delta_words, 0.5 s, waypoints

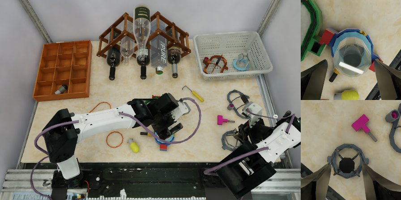R 325 839 315, -49 65 59, 77 0 64, 50. L 26 861 345, 45 86 22, 45 0 -89, 77. Camera 957, -3 87 48, 100 4 0

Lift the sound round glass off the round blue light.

R right 8 up 25 near 11 tipaway 0 L right 2 down 8 ccw 1 tipleft 1 open 1
